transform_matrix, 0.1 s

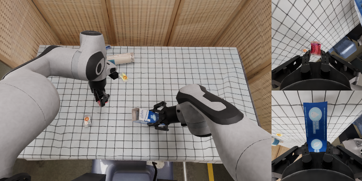R 399 -74 125, -7 76 -64, -100 -8 1, 50. L 455 176 170, -45 3 -89, -61 -74 29, 34. Camera 255 -5 857, 36 2 -93, 8 -100 1
right matrix: 0.047 -0.997 -0.069 0.399 -0.643 -0.083 0.762 -0.074 -0.765 0.008 -0.644 0.125; gripper: 0.050
left matrix: 0.648 -0.613 -0.452 0.455 -0.676 -0.736 0.030 0.176 -0.351 0.287 -0.891 0.170; gripper: 0.034

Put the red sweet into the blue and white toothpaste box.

right matrix: 0.049 -0.996 -0.068 0.399 -0.643 -0.084 0.762 -0.074 -0.765 0.006 -0.645 0.125; gripper: 0.010
left matrix: 0.443 -0.692 -0.570 0.434 -0.765 -0.623 0.163 0.137 -0.468 0.364 -0.805 0.214; gripper: 0.000
